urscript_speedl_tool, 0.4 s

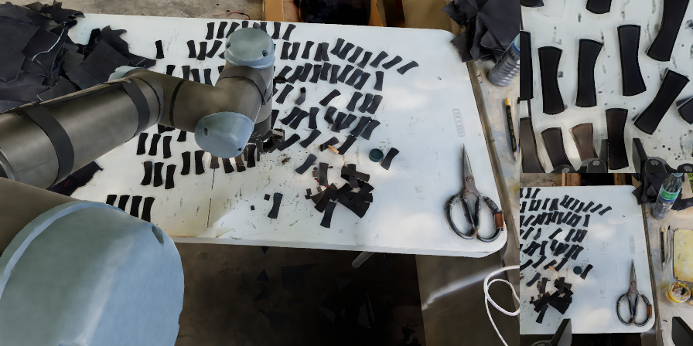R 373 340 210, 3 87 49, 100 0 -6, 88. L -16 741 403, 0 100 -4, 100 0 -5, 25. Camera 753, 0 90 44, 100 0 0

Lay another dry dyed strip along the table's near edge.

speedl(in_tool([0.000, 0.000, 0.000, 0.00, 0.00, 0.00]), a=5) # right
rq_move(0) # right
speedl(in_tool([0.001, 0.001, 0.008, 0.00, 0.00, 0.00]), a=5) # left
rq_move(185) # left
